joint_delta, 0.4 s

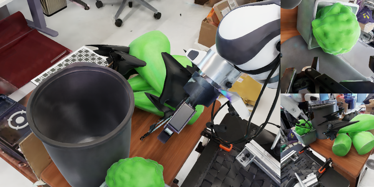R joints 18 -30 -17 -163 54 138 -49, 389 129 265, 23 67 -70, -26 74 62, 87. Camera 208 462 821, 40 -54 -74, -80 -60 0

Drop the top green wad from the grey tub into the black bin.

R419475824542200539839500
